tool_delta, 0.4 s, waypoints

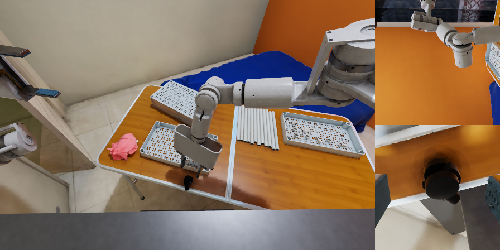R 10 594 266, -12 98 -15, 84 2 -54, 64. L -330 206 312, 98 1 -20, -1 100 0, 94. Base. Camera 668, 0 77 63, 100 0 0

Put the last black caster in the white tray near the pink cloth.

R486503503498500500501 L500500500500500500501 B500500500
